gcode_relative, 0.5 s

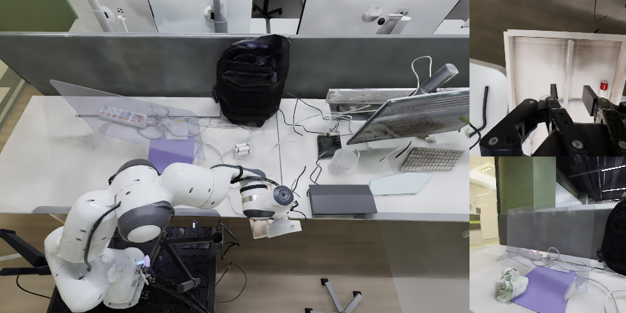R 202 -623 68, -2 -2 -100, -20 98 -1, 38. Camera 5 -464 1106, 44 1 -90, 1 -100 -1

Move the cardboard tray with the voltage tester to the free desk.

G91 G1 X-0.5 Y-0.2 Z-0.1 A0.1 B-0.1 C0.0 S38.0
